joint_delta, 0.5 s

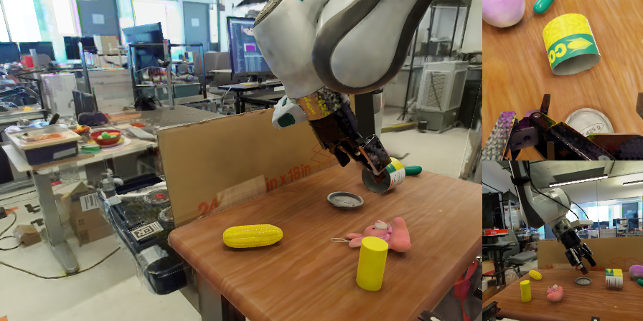R joints 3 39 -1 -106 -43 125 -42, 582 -88 60, -14 -57 -81, -97 24 0, 88. Camera 264 424 285, 77 -55 -33, -59 -81 -2

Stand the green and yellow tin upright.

R602521440476322439557499
